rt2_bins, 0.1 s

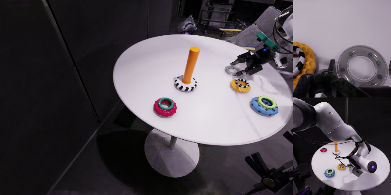R 647 -163 18, 38 67 -64, 87 -50 -1, 88. Camera 274 526 464, 62 -29 -73, -42 -91 1

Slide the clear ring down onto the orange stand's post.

0 129 129 128 128 128 128 0
